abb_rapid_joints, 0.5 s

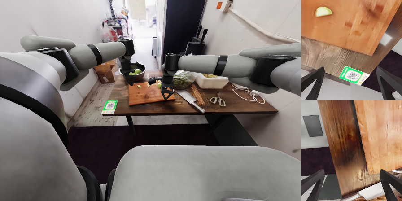R joints -72 24 -69 -96 1 66 -72, 510 -29 115, 0 0 -100, 100 -7 0, 89. L joints -73 33 -60 -75 -4 60 -81, 588 212 157, 0 0 -100, -88 -48 0, 89. Torso joints 499. Base. Camera 63 61 500, 70 1 -71, 1 -100 0
T_ROB_R: MoveAbsJ [-71.9,23.7,-69.2,-96.2,0.7,65.6,-71.9], vmax, fine, tool0;
T_ROB_R: g_MoveTo 89.2;
T_ROB_L: MoveAbsJ [-72.7,32.5,-59.8,-75.3,-3.6,60.2,-80.8], vmax, fine, tool0;
T_ROB_L: g_MoveTo 89.3;
Set_torso [499.0];
Set_base [0.0,0.0,0.0];

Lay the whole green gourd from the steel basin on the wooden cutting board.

T_ROB_R: g_MoveTo 88.9;
Set_base [25.4,1.8,0.0];
